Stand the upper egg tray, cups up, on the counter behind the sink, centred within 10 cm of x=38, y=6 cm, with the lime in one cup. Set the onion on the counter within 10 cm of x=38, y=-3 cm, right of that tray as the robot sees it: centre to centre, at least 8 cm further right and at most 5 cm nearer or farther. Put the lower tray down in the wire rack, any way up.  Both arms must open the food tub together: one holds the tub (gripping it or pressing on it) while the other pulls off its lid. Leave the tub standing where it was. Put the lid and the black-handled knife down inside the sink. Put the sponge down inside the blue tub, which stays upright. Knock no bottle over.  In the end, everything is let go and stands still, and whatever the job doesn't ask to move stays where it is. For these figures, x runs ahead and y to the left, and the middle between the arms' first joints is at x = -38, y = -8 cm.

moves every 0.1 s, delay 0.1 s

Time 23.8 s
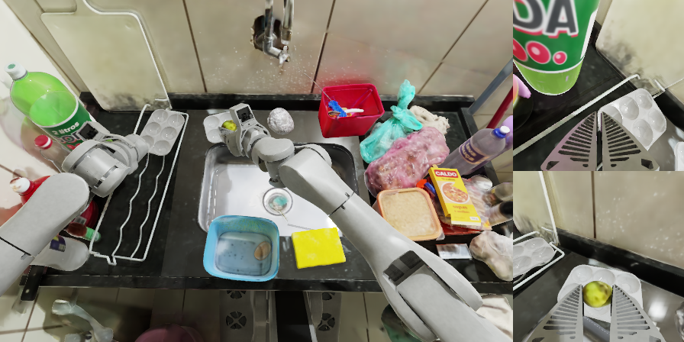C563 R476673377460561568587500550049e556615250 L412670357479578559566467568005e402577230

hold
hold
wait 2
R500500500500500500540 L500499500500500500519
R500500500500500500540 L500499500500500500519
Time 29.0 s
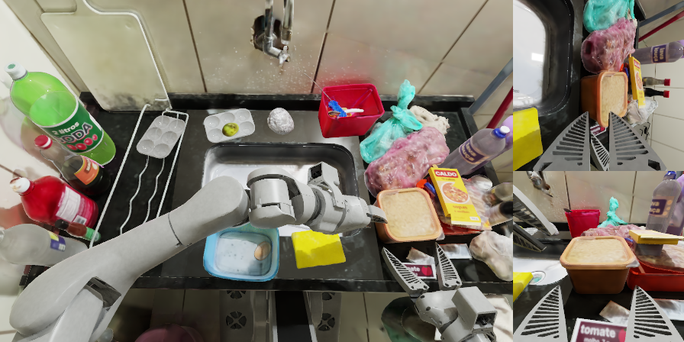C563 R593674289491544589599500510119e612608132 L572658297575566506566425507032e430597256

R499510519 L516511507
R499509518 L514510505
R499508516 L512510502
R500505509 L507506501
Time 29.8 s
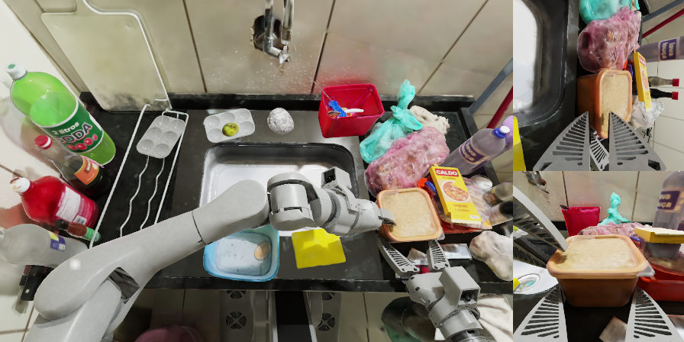C563 R593677296491544589599500510119e613615138 L578662299575566507566425506032e435597259

R500502499
hold
hold
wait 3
R500500500500501500489 L500500499500500500467
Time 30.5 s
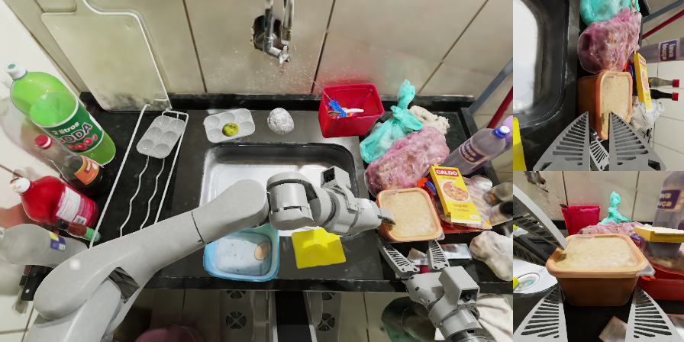C563 R593678296491544589599500510119e613615138 L578662299575566507566425507032e435597259

R500500500500501500489 L500500499500500500467
R500500500500500500492 L500500499500500500486
R500500500500500500493 L500500499500500500491
R500500501500500500493 L500500500500500500491e499493503
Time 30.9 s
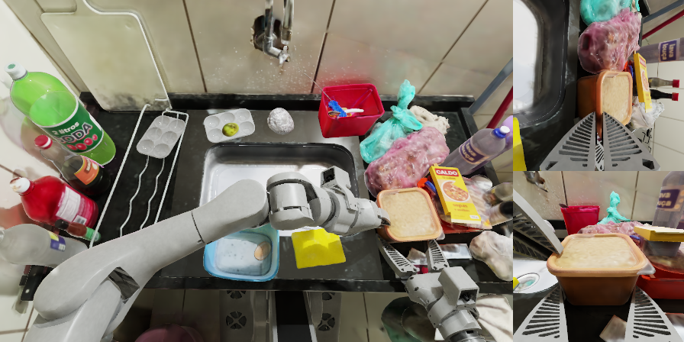C563 R593678296491544589600500510116e613615138 L578662299575566507566425507009e435597260

L501500500500500500491e499492503
L500495500500500504491
L500491499499500507491
L502487500499501509491
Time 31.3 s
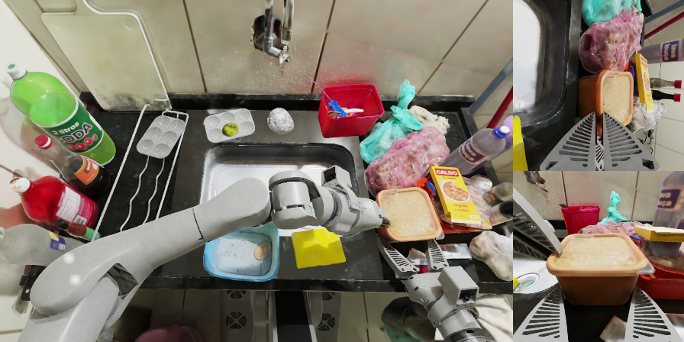C563 R593678296491544589599500510116e613615138 L577661299571570507569428508009e437592262

L503484500500501510491e518471519
L504481500500501510491e518465519
L504476502501501509491
L504476502501501506491
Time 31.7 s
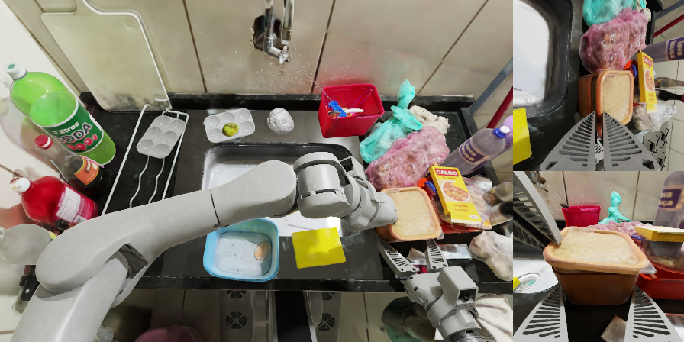C563 R592678296491544589599500510114e613615138 L578655299561579505579439508009e443583268

R502499500501500500504 L503479501500500504491e508472508
L501487503e503478505
L500492506
L501498502
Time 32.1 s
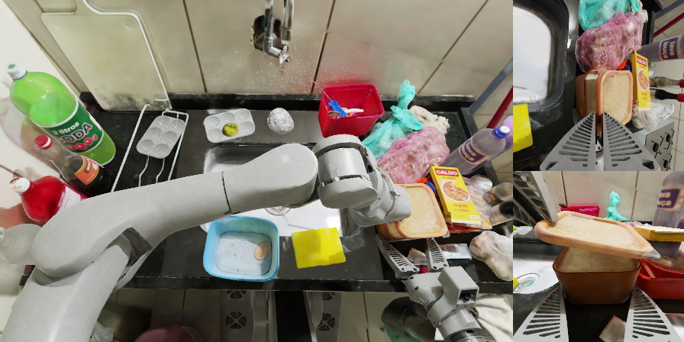C563 R593678296491544589600500510114e613615138 L579650299558581505581442508009e446576271

hold
hold
hold
hold
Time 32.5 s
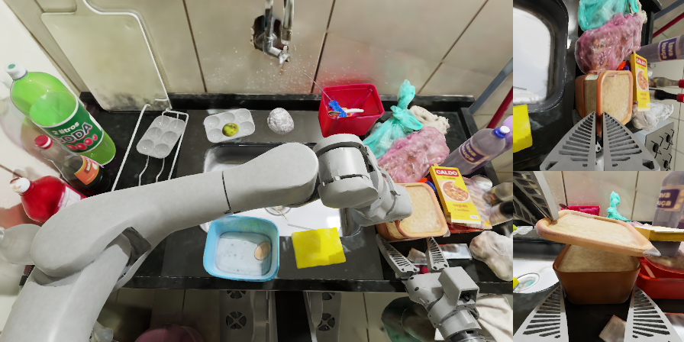C563 R593678296491544589600500510114e613615138 L578650299558581505581442509009e443575270

R499499500500500500514 L488497502
R500500500500500500507 L476495503
R501494489500500500506 L458493509501501498491
R502490478 L445493514501503496491e454487480
R493487467499502501500 L437495519501503495491e453486476
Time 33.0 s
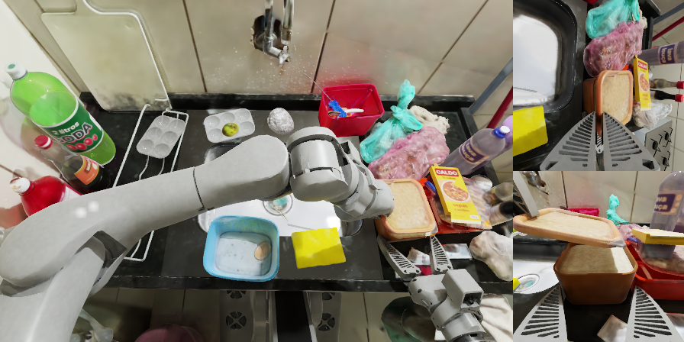C563 R593674291492543590600499509119e611610133 L562647302562578504578438506009e433573265

R487485462498503503500 L434494524501503495491
R466489472496509509500 L434500526501504494491
R448493485495515513500 L435506525501505493491
R440491496496517514500 L442527522500504496491
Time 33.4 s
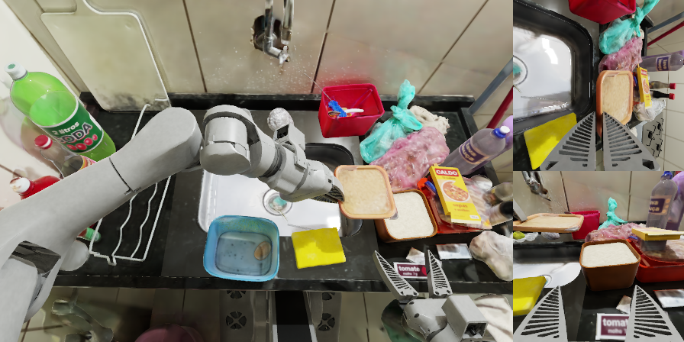C563 R577671281499548588599513494119e602608127 L538648312569572501572431500009e422572258

R441487503497517513500 L451543520500502498491
R453488508495501507500 L471556513499501500491
R465488513493484502500e500528522 L487564507
R468491510492473498500 L498566504498500502491e520538506
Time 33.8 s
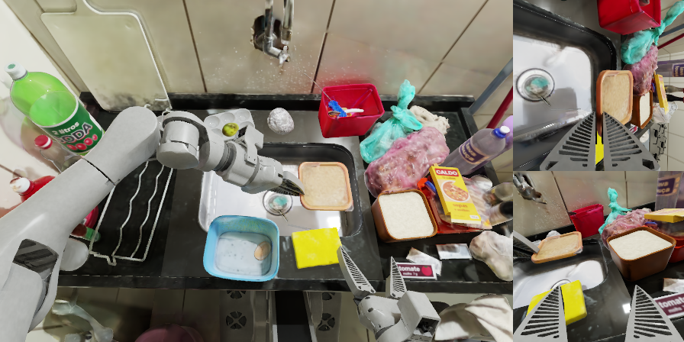C563 R561667283494554584597521493119e594618134 L527666319569572501572431499009e423578258

R469493509492468497500 L501567502e523539506
R475495509493466495500 L503568496497500501491
R481496510495466494500 L502562498
R489498509499466492500e576501577 L503549501499500501491
